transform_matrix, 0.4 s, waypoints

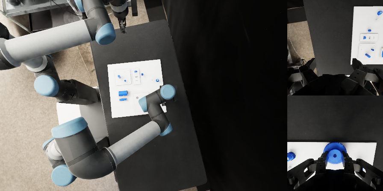R 641 41 39, 0 0 -100, -14 -99 0, 31. L 510 454 301, 0 0 -100, -15 -99 0, 85. Camera 500 -19 1081, 2 9 -100, 97 -25 0
right matrix: 0.990 -0.141 -0.002 0.641 -0.141 -0.990 0.004 0.041 -0.003 -0.004 -1.000 0.039; gripper: 0.031
left matrix: 0.988 -0.154 -0.003 0.510 -0.154 -0.988 0.002 0.454 -0.004 -0.002 -1.000 0.301; gripper: 0.085

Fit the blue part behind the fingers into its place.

right matrix: 0.990 -0.143 0.001 0.641 -0.143 -0.990 0.000 0.041 0.001 0.000 -1.000 0.058; gripper: 0.000
left matrix: 0.988 -0.152 -0.004 0.509 -0.152 -0.988 0.003 0.454 -0.004 -0.002 -1.000 0.301
